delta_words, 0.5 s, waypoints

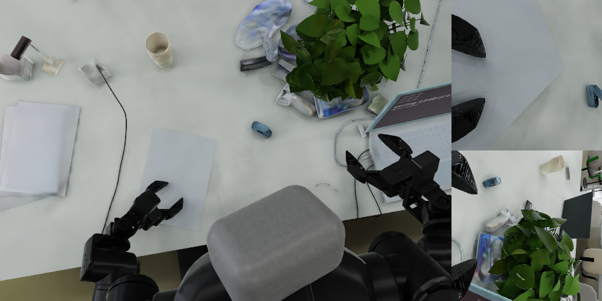R 349 893 180, -37 57 73, 89 1 45, 92. L -164 1121 64, 48 73 48, 70 1 -71, 61. Camera 1130, 0 98 17, 100 0 0

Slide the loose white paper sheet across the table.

L right 1 down 3 near 22 ccw 1 close 1
